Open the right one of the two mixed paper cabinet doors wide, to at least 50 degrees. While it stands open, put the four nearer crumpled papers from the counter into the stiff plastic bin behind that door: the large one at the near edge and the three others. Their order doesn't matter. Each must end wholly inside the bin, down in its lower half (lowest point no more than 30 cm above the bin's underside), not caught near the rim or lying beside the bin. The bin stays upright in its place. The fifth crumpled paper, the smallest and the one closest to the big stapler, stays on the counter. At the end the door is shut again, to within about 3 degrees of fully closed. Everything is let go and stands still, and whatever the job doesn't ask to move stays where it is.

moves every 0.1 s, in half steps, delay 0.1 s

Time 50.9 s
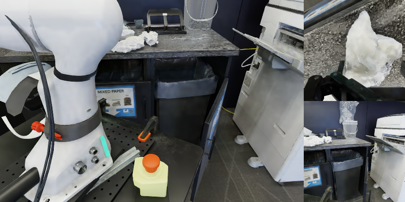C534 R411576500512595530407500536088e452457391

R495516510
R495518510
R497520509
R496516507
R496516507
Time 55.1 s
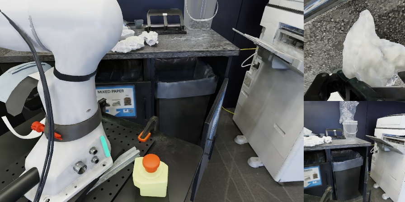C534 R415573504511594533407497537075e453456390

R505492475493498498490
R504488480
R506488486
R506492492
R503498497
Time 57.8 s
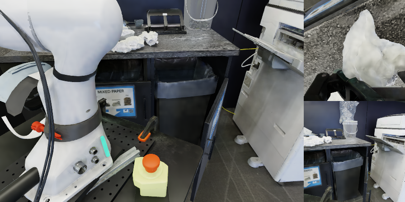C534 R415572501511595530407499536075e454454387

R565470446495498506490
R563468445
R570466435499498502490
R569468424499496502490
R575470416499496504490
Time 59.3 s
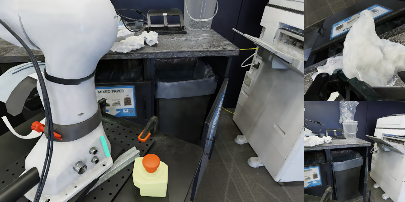C534 R449567476496597523406489532075e457442363

R579506442505498503490
R588510439506498505490
R576508449507498502490
R577512451507498502490
R579518451507498504490
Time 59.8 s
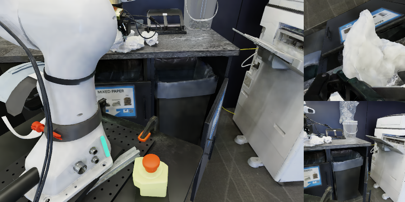C534 R462569469491597525406484530075e457441359

R585524449507498504490
R573520457507500502490
R574524463507500502490
R575532466509500503490
R584540468510498505490
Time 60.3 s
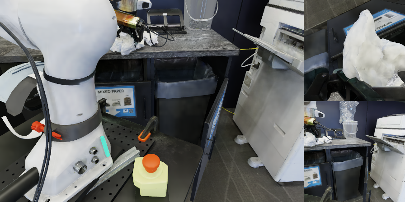C534 R473573464486595527407478529075e459441359

R573538473507498504490
R575546479507500504490
R574552488509500503490
R580558494512498505490
R571548499509498503490
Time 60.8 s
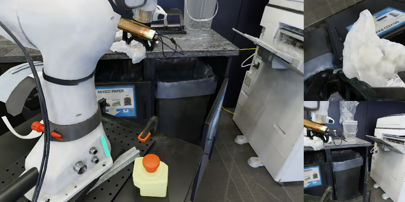C534 R485581459480592533408471526075e464442363

R573554507510500505490
R573558513512500507490
R577564518513498509490
R563554514511498507490
R561558523513498509490
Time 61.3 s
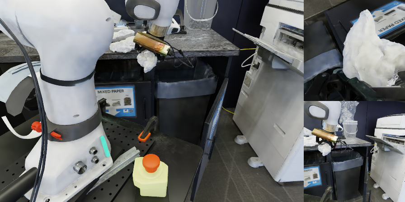C534 R497591460476589539409466523075e473447371

R559560530516498510490
R564566537518498511490
R553556530516498510490
R554558538516500510490
R551560545519500509490
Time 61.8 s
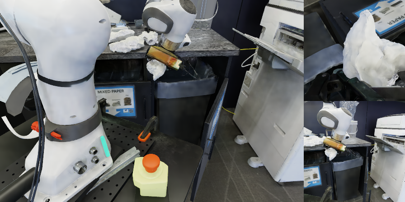C534 R506601465471583547411459518075e484455380

R554562554522500510490
R545552545517500509490
R545554551519500509490
R543554558521500508490
R544556568526500509490
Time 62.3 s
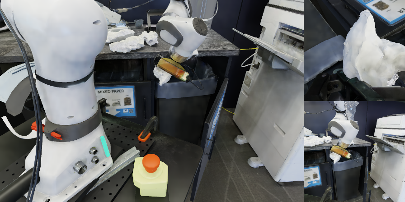C534 R514610473466576556413452512075e496466386

R538546555521500508490
R540546561523500508490e548576527
R540544569525500507490e546582526
R541544579530500508490
R536538562523502506490
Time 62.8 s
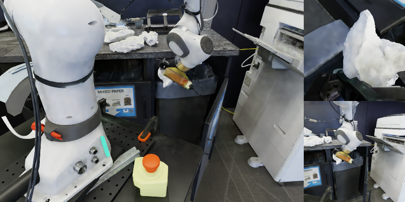C534 R520618485462564567416446504075e505479390

R535536567525502505490
R535532573527502506490
R535526586531502507490
R530524570525502507490
R531520572527502506490
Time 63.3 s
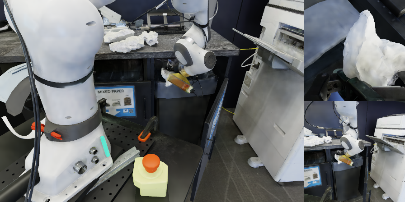C534 R525622500461549578418443495075e511495394

R529514579529502506490
R530508583531502505490
R525510568525502505490
R522508558522502504490
R520504550520502504490
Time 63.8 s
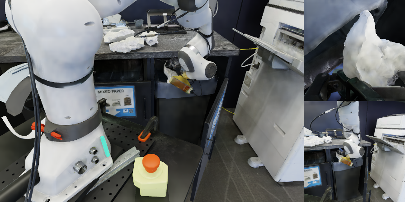C534 R529623513460535585420442486075e514508395

R516498545520502502490
R514498540518502503490
R511500530513502502490
R509502522511500503490
R506502519509500501490
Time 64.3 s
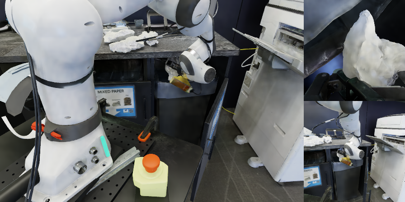C534 R531622520461526588420442482075e514516396

R505502517509500501490
R503502518509500501490
R502502512507498502490
R501504510
R500504508
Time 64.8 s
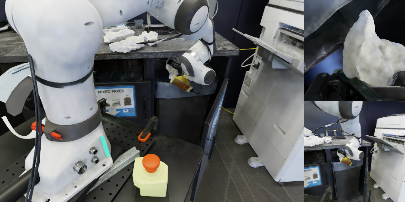C534 R533621524462521590421443479075e514521396

R497506505502498501514
R494506502501498502513
R492508500501498502513
R491506499500498500506
R491506499
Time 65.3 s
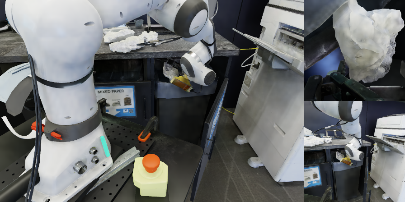C534 R533621525462520590421443479088e514522397

R493506498
R495504497
R496504499
hold
hold
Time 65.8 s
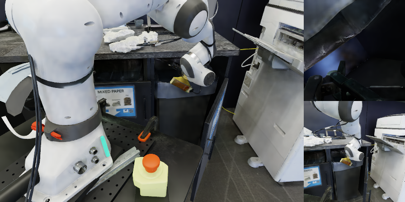C534 R532622524461519590421443479088e514523397

hold
hold
hold
hold
hold
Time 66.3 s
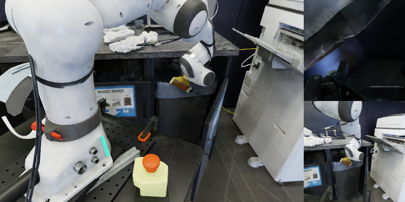C534 R532622525461520590421443478088e514523397

R494498468499490498500
R488492439499482496500
R484488413500474494500
R485484417499478496500
R481470410498478494500
R473462404498476492500
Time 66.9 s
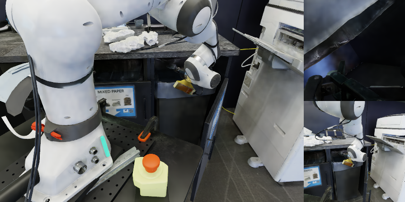C534 R532623516453520586422446470088e516521394

R466454395499472490500
R468458409498478492500
R465452408497478490500
R460446405498474488500
R454440397500472485500
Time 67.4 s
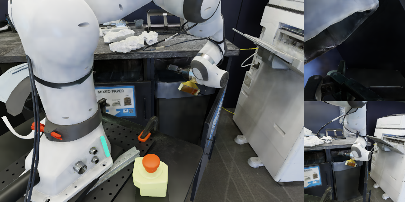C534 R528618502442523578424451457088e519511390

R463446413499476490500
R455432403500472485500
R446418391502464479500
R435402390502458472500
R432390393503456470500
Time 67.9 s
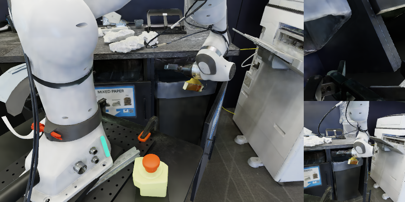C534 R523610489431527567428459444088e518499387

R429386411503456468500
R426390422504456465500
R425398439503454463500
R425406452505454463500
R429414467505454463500
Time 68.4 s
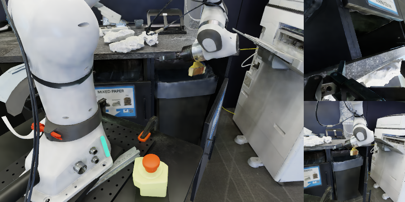C534 R514592479422539548440475424088e510480384

R432420477506456465500
R438426488506456465500
R442432495506454465500
R444438502506454465500
R449440511506454467500
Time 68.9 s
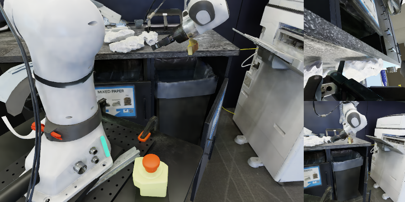C534 R502577480422557525464491407088e499468385

R455444522506454467500
R458448527507454469500
R459454531507454469500
R460458533505454469500
R462462535505452469500
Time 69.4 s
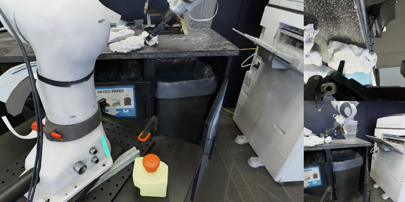C534 R493569487431572506491500400088e490465388

R465464536506454471500
R477474528504466480500
R481482527503470482500
R488488522501472483500
R488492522502472485500
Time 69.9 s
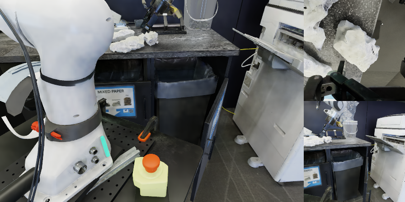C534 R487564492442581494513502401088e485465392

R489492520501478489500
R489494518501480491500
R492494515501480491500
R492494515501480491500
R490492516501480491500
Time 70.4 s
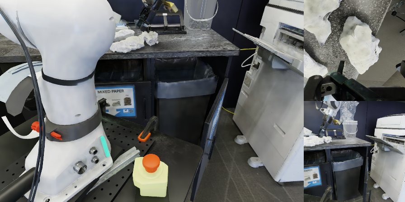C534 R484563495450586487527501404088e483467395

R488492516501482491500
R490492516501482491500
R493494511502488493500
R498496507501492498500
R501496504
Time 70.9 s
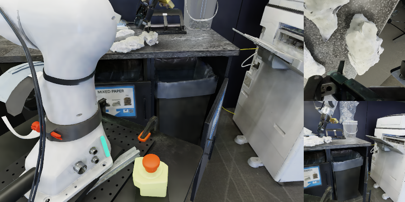C534 R482562497456588484535500406088e481468397

R502498501
R502498501
R502496499
R502496499
hold
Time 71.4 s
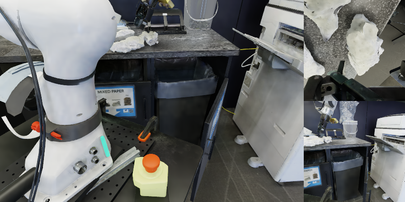C534 R483562497456588483536500407088e481469397

hold
hold
hold
hold
hold
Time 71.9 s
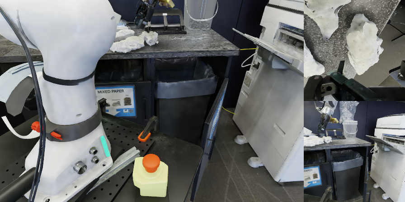C534 R483562497456588483536501407088e482469398

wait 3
R491528499
R480556498501498498500
R480558498
R474574496
R470578492
R467582489
R467582487
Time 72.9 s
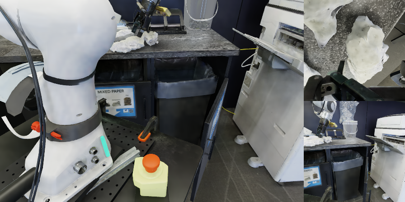C534 R478574496456588481538500407088e481471399

R471572488
R476560491
R483544493
R488530495503502497500
R493518498505504496500
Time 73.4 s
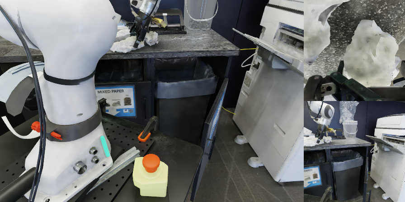C534 R474584494456588481538499408088e481473401

R496510499505504496500
R498508501505504496500
R498506499
R498504499503502497460
R498504499503502497460
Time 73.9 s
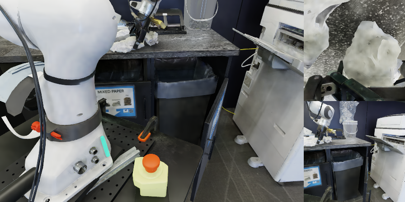C534 R474585494456588481538499408086e481473401

R497502497503502497460
R496502495502502499460
R498502494502502499460
R498502494500502500460
R498502494500502500460
